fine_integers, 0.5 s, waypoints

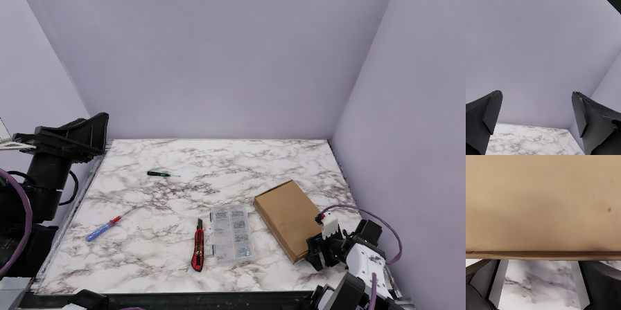R 184 -350 34, 57 32 -75, 44 -90 -5, 70. L 258 234 522, 86 -14 48, -38 -80 45, 80. Camera -126 -44 816, 70 -3 -71, -2 -100 2
18367,-35003,3366,-27041,-5996,-9935,7042,25812,23413,52163,13271,2583,21455,8040

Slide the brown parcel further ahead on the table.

24918,-33742,3648,-27171,-5186,-11160,7002,25807,23411,52172,13268,2579,21457,8040
